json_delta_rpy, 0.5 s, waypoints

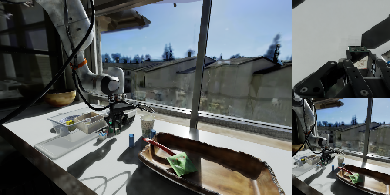R 586 66 43, 0 0 -100, -91 41 0, 30. Camera 89 -414 389, 84 49 -22, 51 -86 2

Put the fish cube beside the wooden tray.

{"arm": {"position": {"x": -163.3, "y": -147.8, "z": 26.5}, "rotation": {"roll": -0.4, "pitch": -0.1, "yaw": 21.0}, "grip": 0.00}}
